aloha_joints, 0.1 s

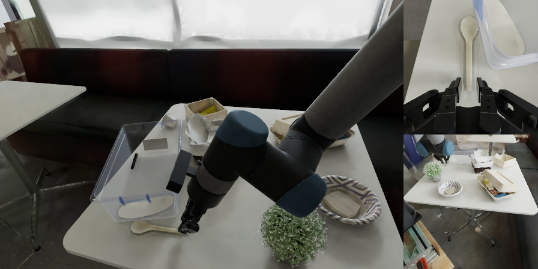R joints -174 -61 124 -177 -79 -23, 555 243 42, 39 24 -89, 52 -85 0, 24. Camera 265 469 517, 57 -61 -55, -76 -64 -8
[-3.035, -1.066, 2.159, -3.094, -1.372, -0.397, 0.28]

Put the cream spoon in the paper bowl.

[-3.026, -1.003, 2.131, -3.131, -1.377, -0.389, 0.28]
